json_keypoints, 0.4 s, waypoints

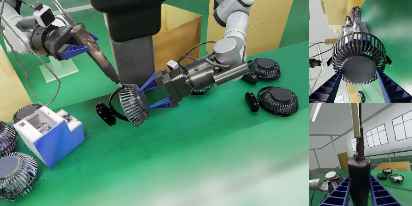R 344 -200 395, 77 56 31, 63 -74 -23, 37. L 365 -81 175, -24 -89 -38, 9 37 -93, 74. Camera 933 -214 700, -70 20 -68, 33 94 -6
{"right": {"points": [252.2, -267.9, 358.4, 326.4, -179.4, 401.6, 362.3, -221.4, 388.7]}, "left": {"points": [393.5, 26.0, 220.6, 369.2, -64.0, 131.7, 360.4, -98.5, 218.4]}}

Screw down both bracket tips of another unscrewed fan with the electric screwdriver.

{"right": {"points": [247.4, -271.8, 371.3, 333.5, -196.9, 409.6, 346.2, -211.7, 405.0]}, "left": {"points": [396.4, 30.3, 226.2, 370.8, -64.4, 152.2, 363.2, -85.0, 199.9]}}
